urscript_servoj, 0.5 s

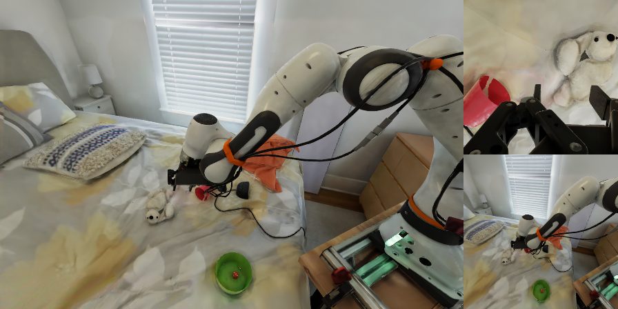R joints 48 51 1 -90 -7 161 64, 508 594 131, 24 26 -94, 13 95 29, 60. Camera -63 657 667, 75 -36 -56, -42 -91 3
servoj([0.8384, 0.8879, 0.0244, -1.5662, -0.1203, 2.8087, 1.1120])
rq_move(82)

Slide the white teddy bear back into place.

servoj([0.8820, 1.0382, 0.0044, -1.3929, -0.1257, 2.7871, 1.1481])
